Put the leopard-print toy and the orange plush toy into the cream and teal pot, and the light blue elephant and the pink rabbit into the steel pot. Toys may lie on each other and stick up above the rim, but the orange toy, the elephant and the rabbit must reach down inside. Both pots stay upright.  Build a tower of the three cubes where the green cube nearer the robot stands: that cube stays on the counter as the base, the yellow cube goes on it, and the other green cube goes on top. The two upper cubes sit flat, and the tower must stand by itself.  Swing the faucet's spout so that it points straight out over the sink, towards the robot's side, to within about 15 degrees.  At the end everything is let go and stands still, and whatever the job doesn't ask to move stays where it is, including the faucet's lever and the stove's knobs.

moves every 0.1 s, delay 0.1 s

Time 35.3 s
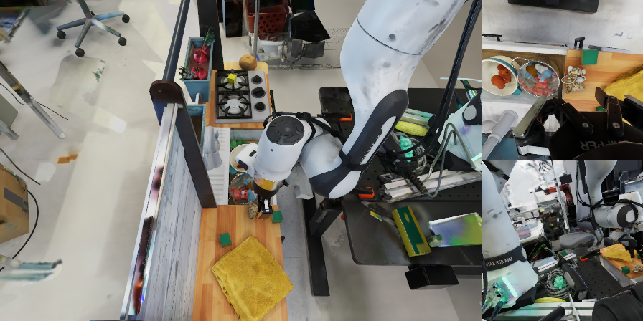C557 R515688333492600500506501400066e582531348

R495506497499504502500
R495506496499504501500
R496506496499503501500
R496505496
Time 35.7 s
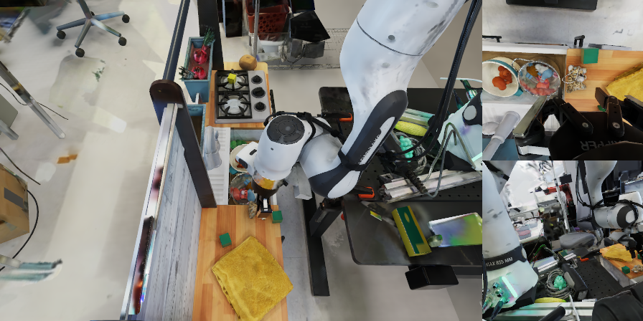C557 R514688333491600500503500400066e582531348

R496504497
R496502498
R496501500
R497500500
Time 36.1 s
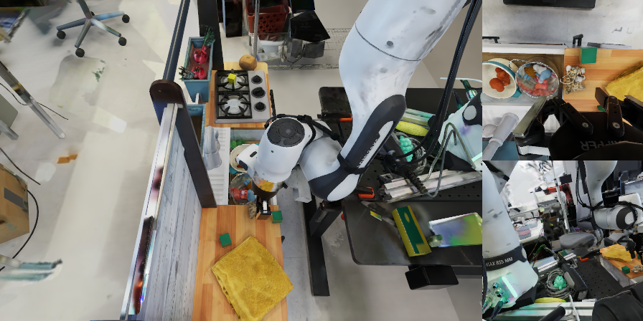C557 R514689332490600499502500400066e582532347

hold
hold
hold
hold
